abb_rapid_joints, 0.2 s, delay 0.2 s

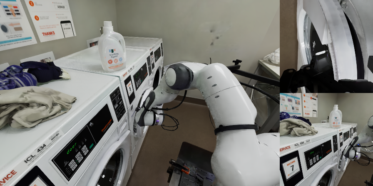R joints -45 56 9 -111 10 205 23, 553 -435 -393, 48 -36 -80, 87 32 38, 84. Camera 189 318 349, 39 -75 -53, -89 -46 0
MoveAbsJ [-45.3,56.0,9.3,-111.4,9.9,204.9,22.8], vmax, fine, tool0;
g_MoveTo 84.3;

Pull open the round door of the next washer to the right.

MoveAbsJ [-47.3,62.3,8.7,-103.4,7.9,202.4,20.5], vmax, fine, tool0;
g_MoveTo 84.2;
